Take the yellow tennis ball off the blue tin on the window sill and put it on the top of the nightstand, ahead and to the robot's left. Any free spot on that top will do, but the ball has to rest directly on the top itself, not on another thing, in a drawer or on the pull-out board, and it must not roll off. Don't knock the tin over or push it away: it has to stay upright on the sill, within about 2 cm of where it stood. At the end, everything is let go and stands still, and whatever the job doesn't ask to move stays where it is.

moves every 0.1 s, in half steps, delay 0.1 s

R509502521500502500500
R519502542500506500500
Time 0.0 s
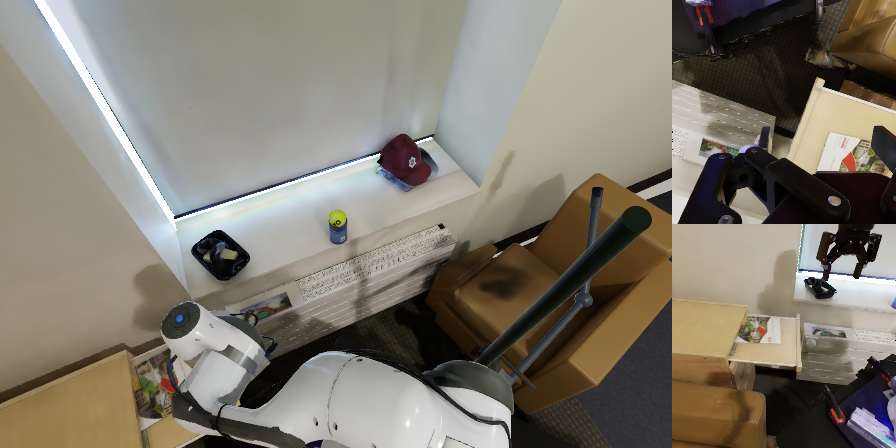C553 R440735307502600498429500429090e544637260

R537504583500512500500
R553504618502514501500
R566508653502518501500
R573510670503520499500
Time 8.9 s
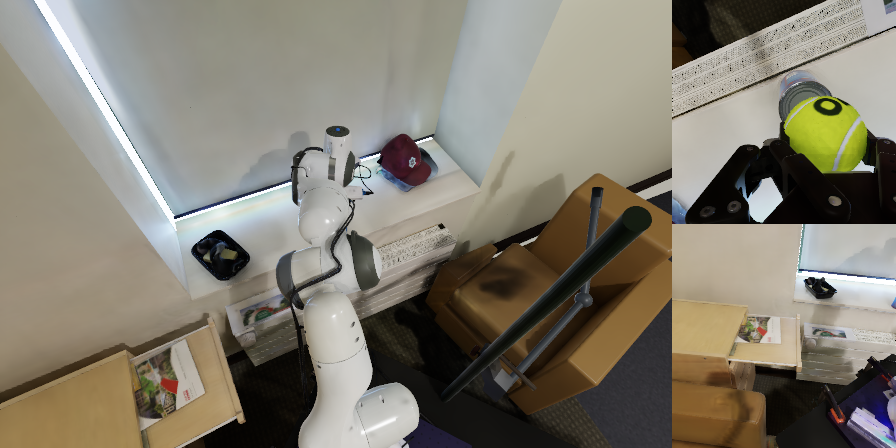C553 R505756459499600500400499496060e500663342

R497504501
R497504501
R497504501
R497504501
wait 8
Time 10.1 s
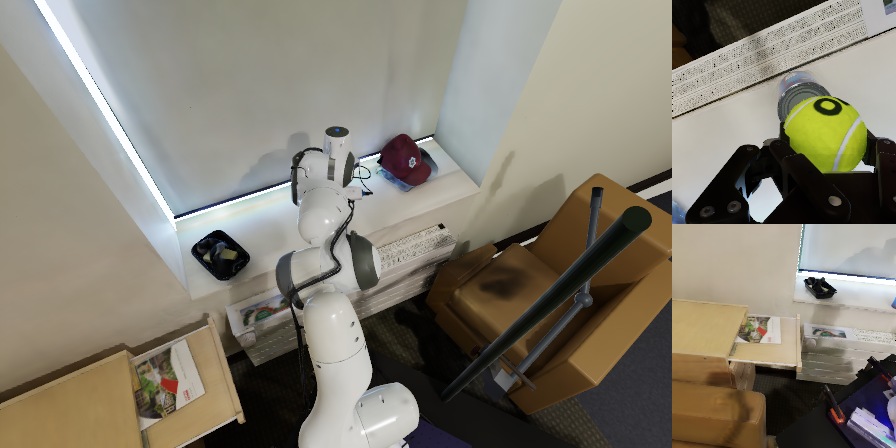C553 R505756459499600500400499496060e499663341

hold
R486500484500496500490
R472500467500492500490
R445498433500484500490
R423494402503478499490
R401490371502472501490
R387486345503468504490
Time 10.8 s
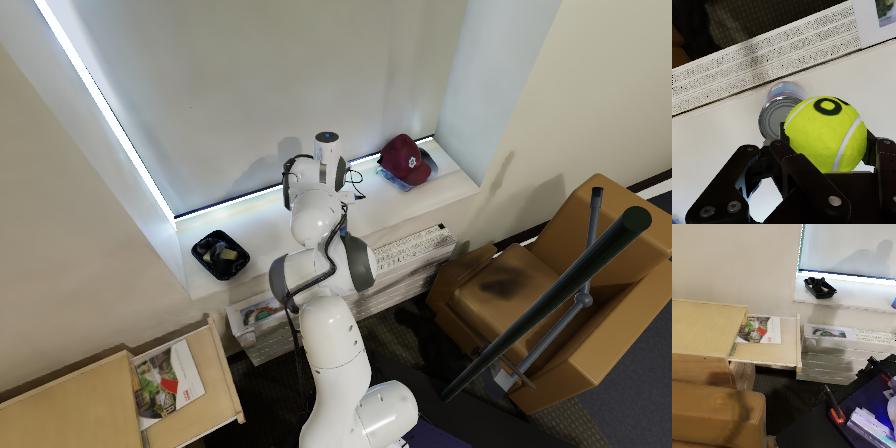C553 R495758451501600499401501489060e496658335

R383486332503466504490
R382488325502464505490
R383492323502464505490
R384494326502466505490
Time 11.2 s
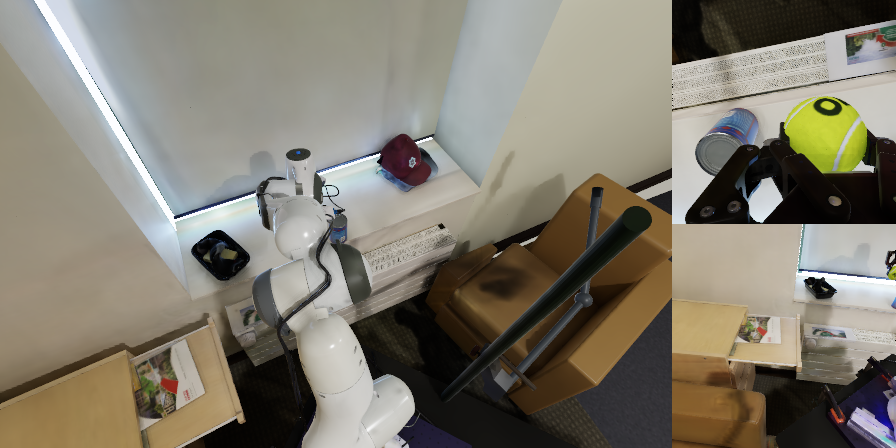C553 R475757430501600498404501472060e494647322

R385498333504468505490
R385500337504468505490
R383502341504468505490
R383504345503468504490
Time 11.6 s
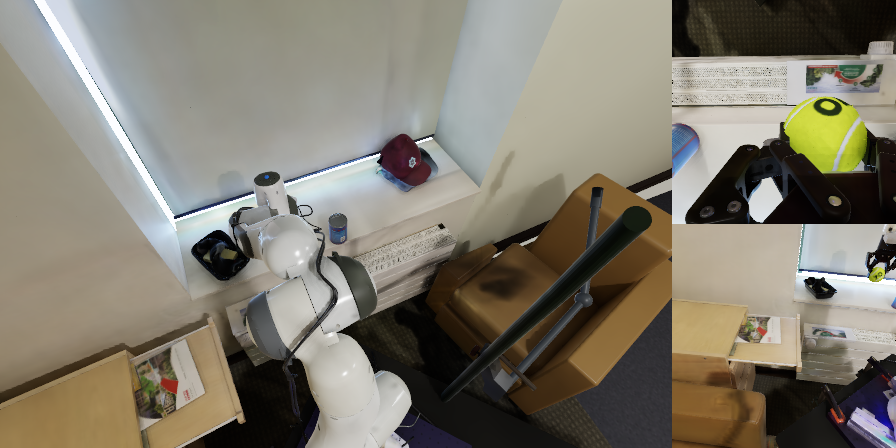C553 R455758407501600498410500456060e495639309

R383506350503468504490
R383508357503468504490
R382510363504468505490
R381512367504468505490
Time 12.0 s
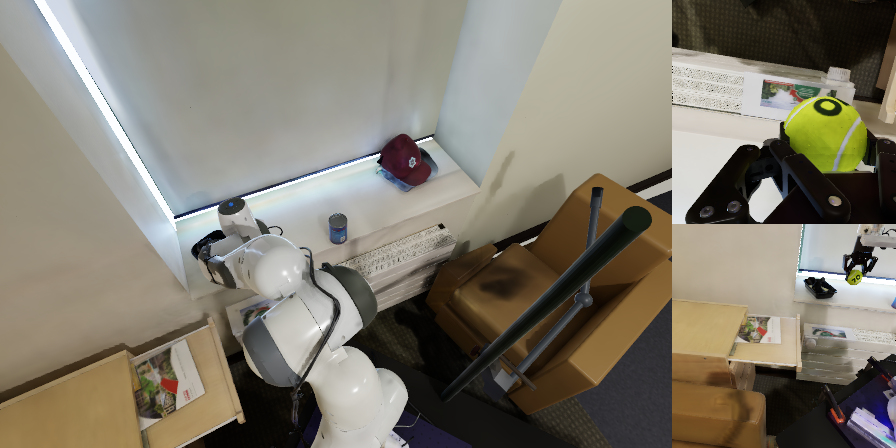C553 R435760386500600498419499442060e494637302

R380516368504468502490
R378518372504468502490
R378520376504468502490
R375524382504468502490
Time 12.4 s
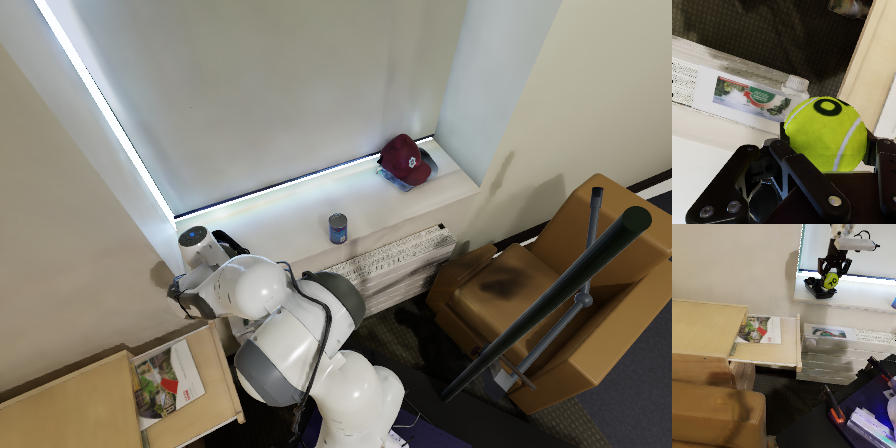C553 R415763365500600498430499429060e490636297

R372530387504468502490
R367532391504470502490
R359534394502470501490
R356534396502470501490
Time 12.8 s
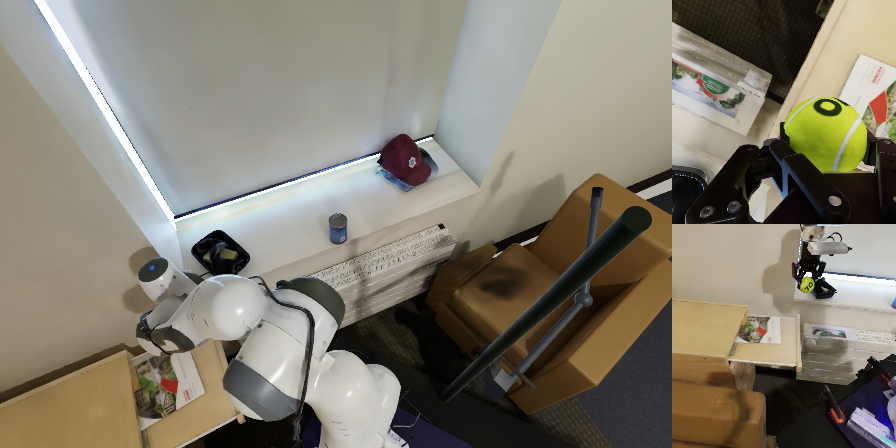C553 R396766345500600499442499419060e483639295

R353534397502468501490
R351534396502468501490
R349534395502468501490
R349534395500468500490
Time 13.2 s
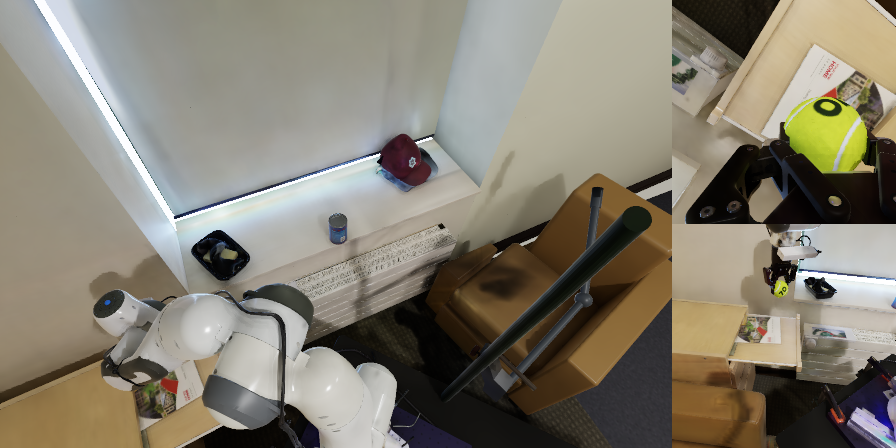C553 R375770327499600499457499410060e472644293

R350534394501470498490
R350534394499470497490
R349534393499470497490
R347536392499468497490
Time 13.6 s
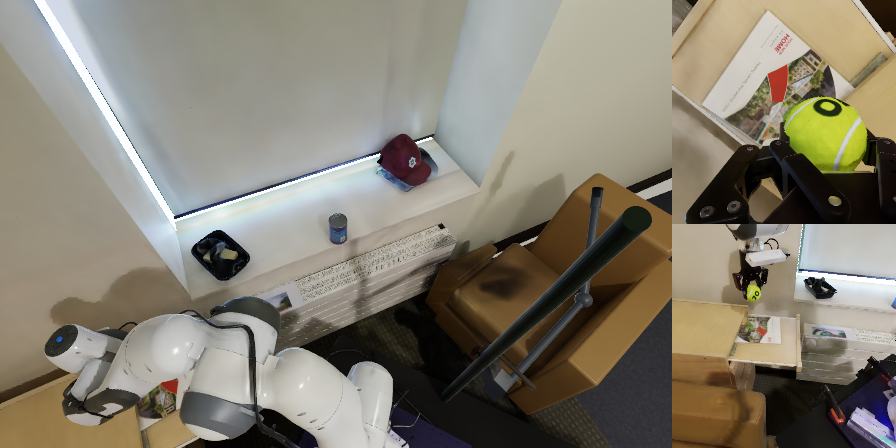C553 R355774309498600499472499404060e460654291

R349548393499468497490
R348560394501468498490
R364588410501468498490
R379610425499468497490
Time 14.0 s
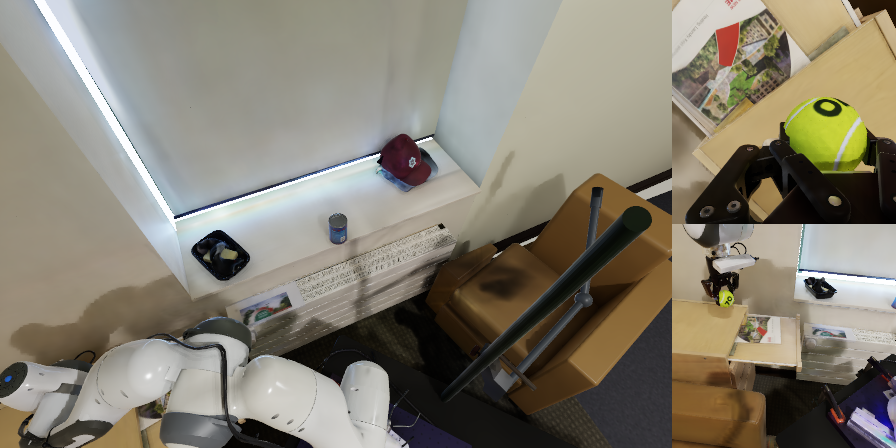C553 R335781291499600500486500401060e447670287

R408624451499476497490
R427628471498484499490
R447614488497490501490
R462594496499492502490
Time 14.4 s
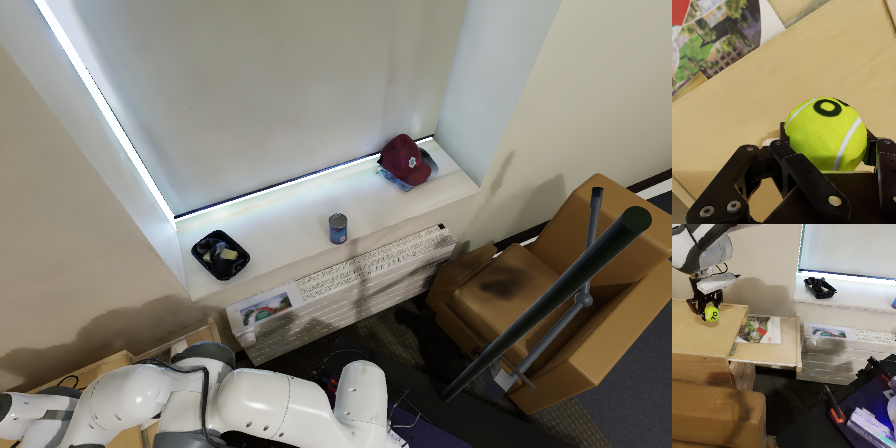C553 R326800284501600499493500400060e438689284

R471570498499494502490
R474552498499494502490
R477536497501494503490
R480528496501494503490
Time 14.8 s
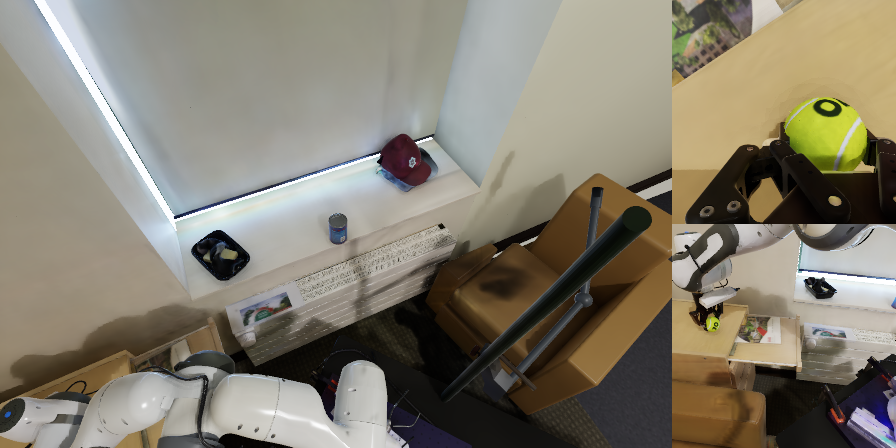C553 R325811284501600499493499400060e435699284

R484522496501492503490
R488524496499494502490
R492524498500494500490
R495522497500494500490
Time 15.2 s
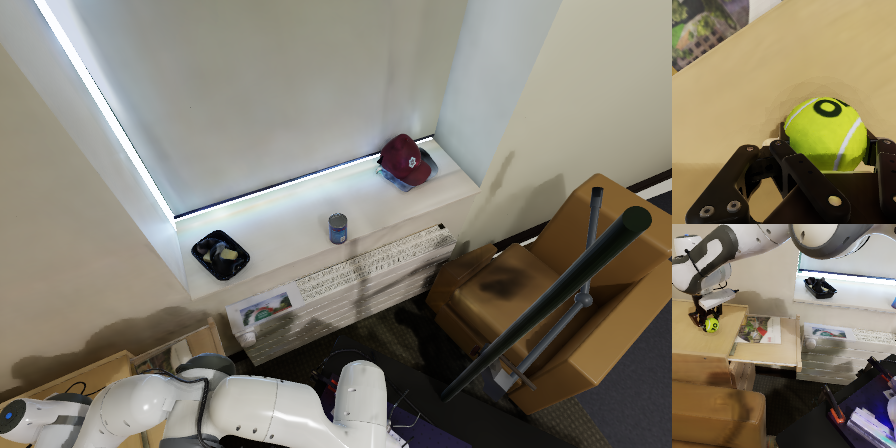C553 R323811284500600499493499400060e435702284

R495522497500494500490
R496522498500494500490
R496522498500494500490
R496522498500494500490
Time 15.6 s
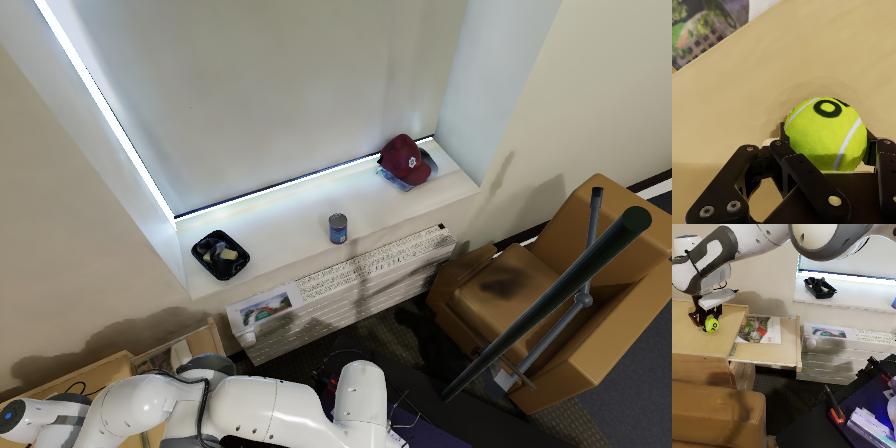C553 R323811284500600499493499400060e435703284

R497522496500494500490
R497522496500494500490
R497520496500494500530
R497520496500494500530
R497520496500494500530
R496516498500494500522
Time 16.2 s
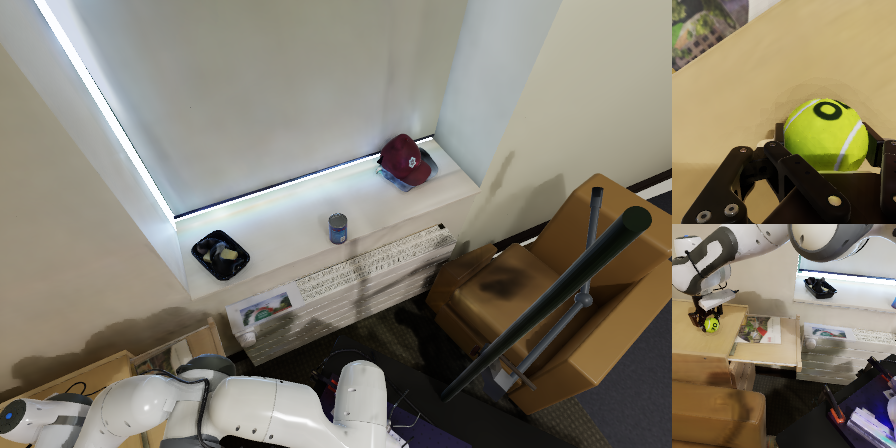C553 R323813284501600499493499400078e435703284

R492492498499494502512
R491470500
R491430500
R496402500
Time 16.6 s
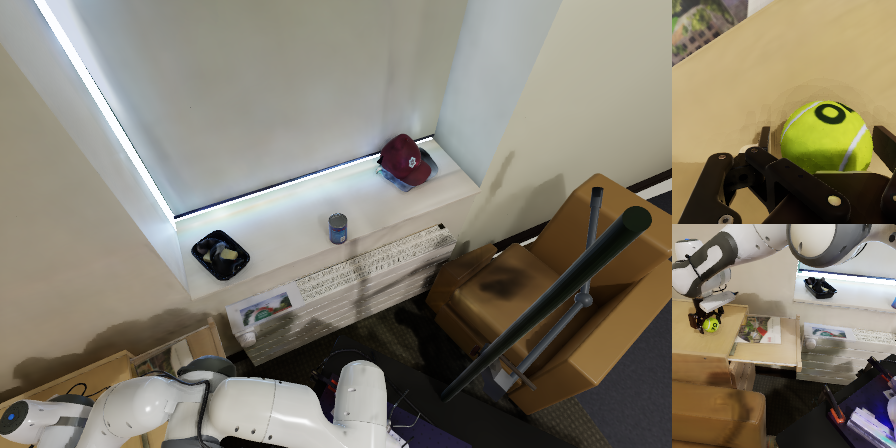C553 R322813284499600499496499400090e435704283

R496378498
R499364497
R497376496
R498394495
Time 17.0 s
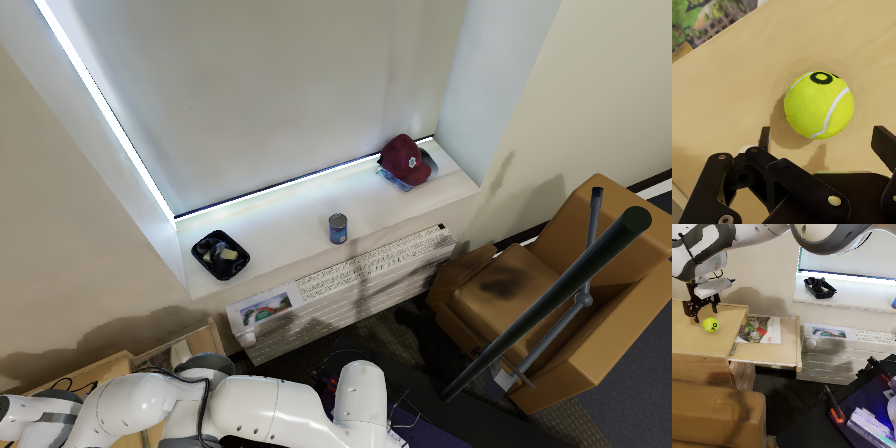C553 R318797285498600500496500400090e435699283

R499426493
R502448492
R505470491
R506480492
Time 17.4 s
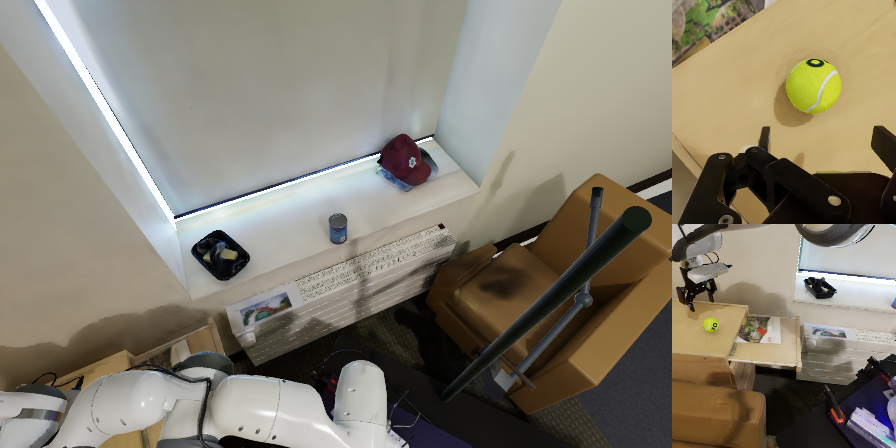C553 R317788285499600501496501400090e436697283

R507488490
R507490490
R507490490
R507490490
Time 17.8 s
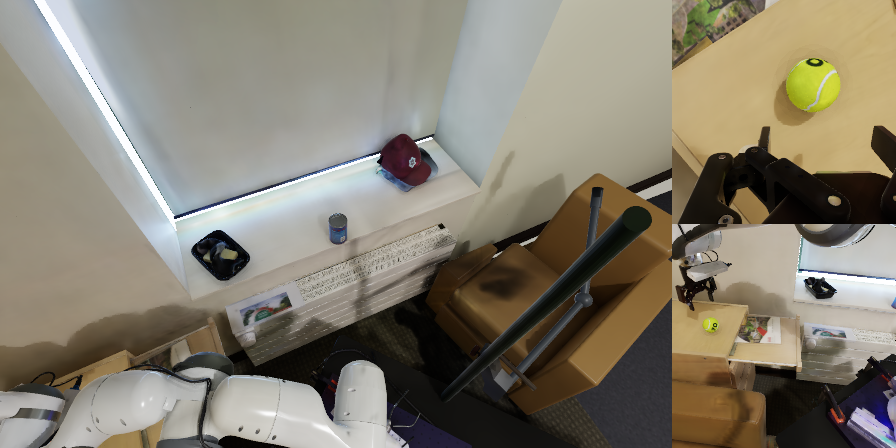C553 R317787285499600501496501400090e436697283

R506490492
R504492493
R505494496
R503494499
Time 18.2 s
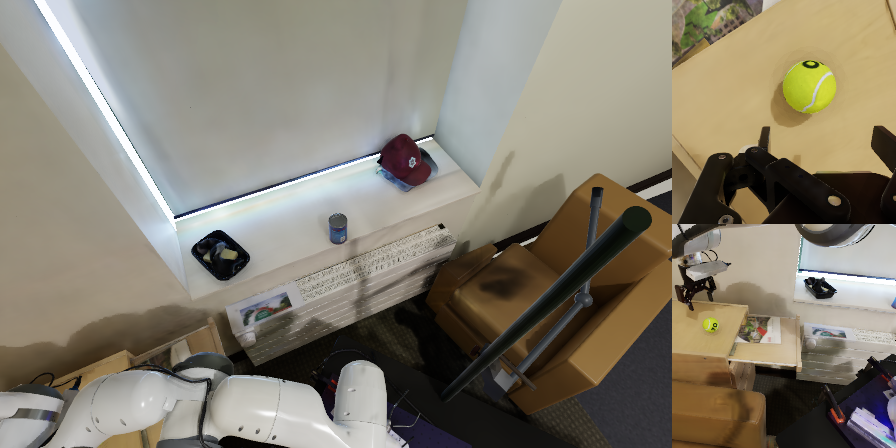C553 R318787284500600499496499400090e436697283

R504496502
R504496502
R504496502
hold
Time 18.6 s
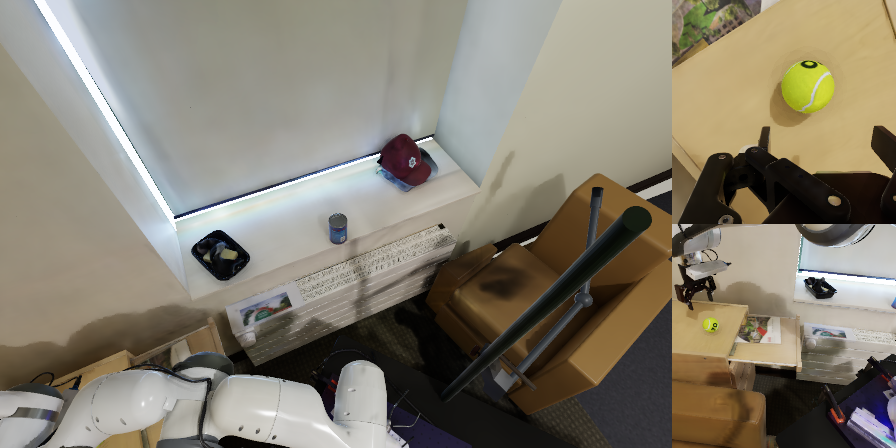C553 R318786284500600499496499400090e436696283

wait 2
R503502499
R504502500
R503502499
hold
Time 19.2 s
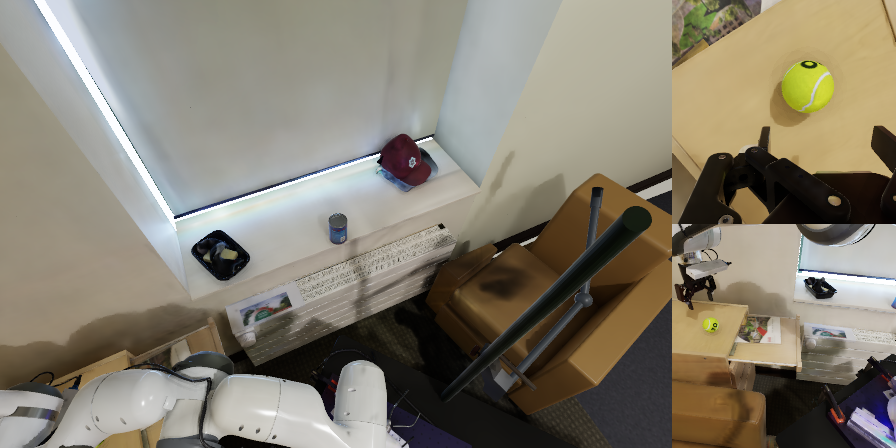C553 R318786284500600499496499400090e436696283

hold
hold
hold
hold
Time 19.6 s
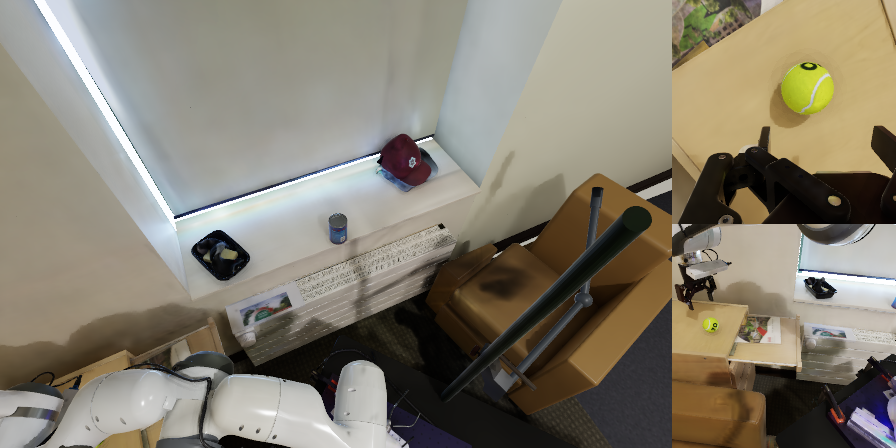C553 R318786284500600499496499400090e436696283

hold
hold
hold
hold
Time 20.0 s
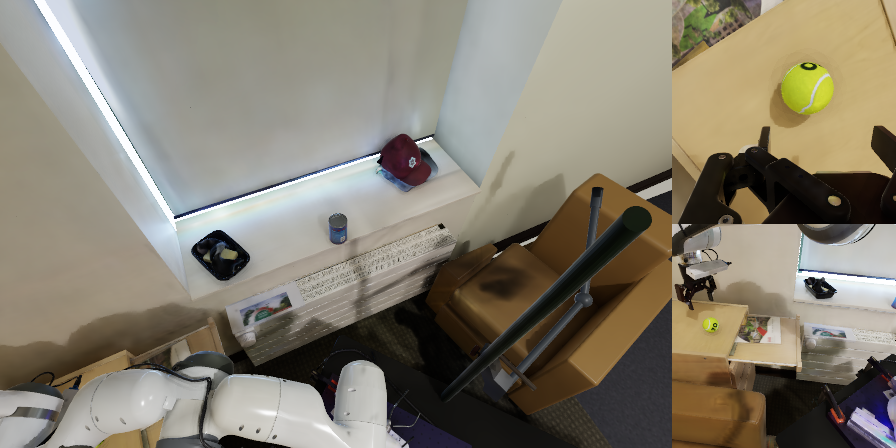C553 R318786284500600499496499400090e436696283

hold
hold
hold
hold
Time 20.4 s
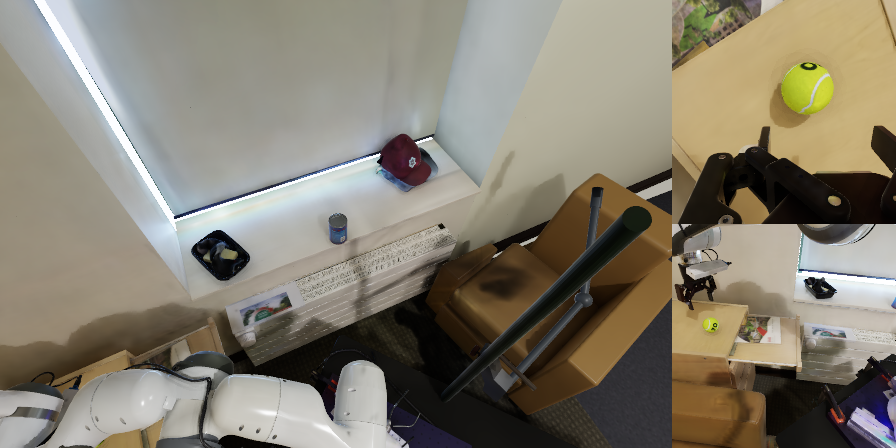C553 R318786284500600499496499400090e436696283

hold
hold
hold
hold
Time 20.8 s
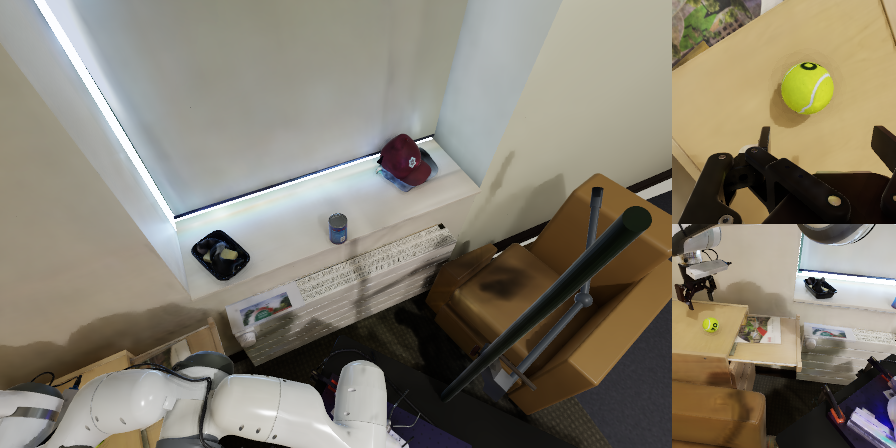C553 R318786284500600499496499400090e436696283

done
